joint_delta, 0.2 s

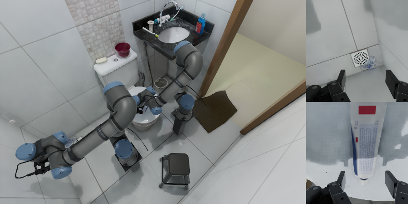R joints -13 -91 -132 -72 72 -36, 278 -84 446, 22 -46 -86, 90 44 -1, 63. L joints -5 -75 -120 -70 78 -80, 223 680 618, 22 6 -97, 27 96 12, 64. Camera -337 315 1570, 44 -34 -83, -62 -78 -1

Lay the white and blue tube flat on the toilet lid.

R516540552406508515501 L500500500500500500499
